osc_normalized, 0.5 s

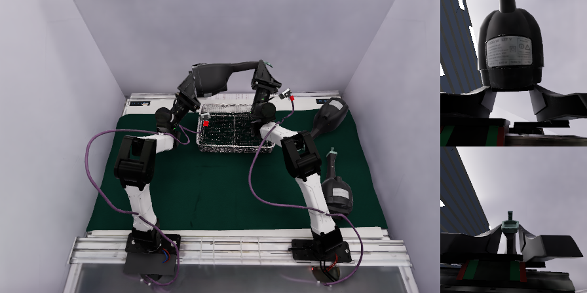R 604 -86 333, 80 -24 55, 59 11 -80, 39. L 533 178 323, 71 -60 37, 56 17 -81, 73. Camera -172 13 964, 54 6 -84, 5 -100 -4

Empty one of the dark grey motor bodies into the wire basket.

[0.015, -0.021, 0.006, 0.005, -0.005, -0.003, 1.00, 0.002, -0.007, -0.001, 0.010, -0.003, -0.009, 0.26]
